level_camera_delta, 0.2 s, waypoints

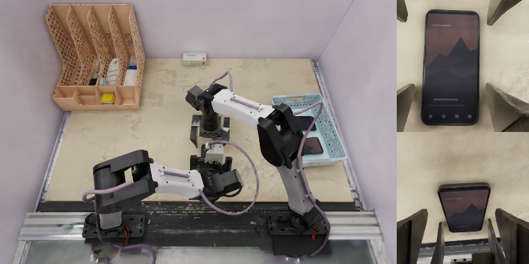R 47 819 398, 4 100 -1, 100 -4 -9, 88. L 46 840 310, 3 59 80, 100 0 -4, 88. Camera 859, 0 88 48, 100 -1 0

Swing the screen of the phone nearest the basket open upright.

R502502500501498500501 L491517490491504507500
